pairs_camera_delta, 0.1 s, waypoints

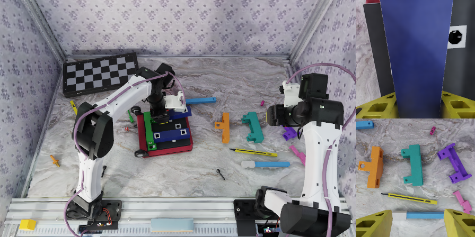R 333 -5 809, -1 4 100, 100 -2 1, 49. L -59 -11 990, 17 48 86, 12 85 -51, 30. Camera 953, 0 -50 -86

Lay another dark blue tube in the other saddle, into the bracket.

R: position x=+0 y=+0 z=+0 rotation rx=-0.3 ry=+0.1 rz=+0.3 grip=+1 | L: position x=-1 y=+1 z=+2 rotation rx=+0.0 ry=-0.5 rz=+0.6 grip=-13
